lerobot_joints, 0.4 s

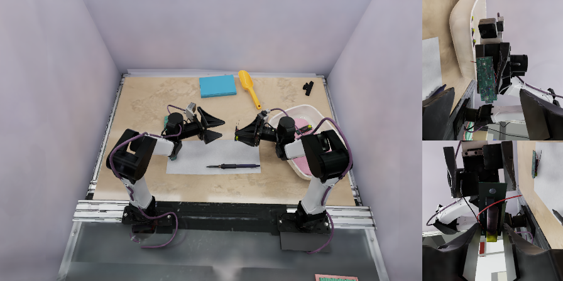R joints 15 108 38 63 -60 91, 311 -48 155, 24 97 -8, -15 -4 -99, 29. L joints -21 102 39 54 42 -85, 337 29 160, 45 -89 -13, 9 -10 99, 85. Camera -163 24 977, 47 4 -88, 5 -100 -2
{"right_j1.pos": 15.0, "right_j2.pos": 107.7, "right_j3.pos": 38.0, "right_j4.pos": 62.8, "right_j5.pos": -60.5, "right_j6.pos": 91.4, "right_grip.pos": 33, "left_j1.pos": -20.7, "left_j2.pos": 101.9, "left_j3.pos": 38.6, "left_j4.pos": 53.9, "left_j5.pos": 42.3, "left_j6.pos": -85.3, "left_grip.pos": 96}

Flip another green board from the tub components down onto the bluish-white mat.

{"right_j1.pos": 15.2, "right_j2.pos": 107.1, "right_j3.pos": 40.0, "right_j4.pos": 67.8, "right_j5.pos": -65.0, "right_j6.pos": 91.7, "right_grip.pos": 12, "left_j1.pos": -26.3, "left_j2.pos": 108.6, "left_j3.pos": 43.8, "left_j4.pos": 64.0, "left_j5.pos": 42.9, "left_j6.pos": -90.6, "left_grip.pos": 97}
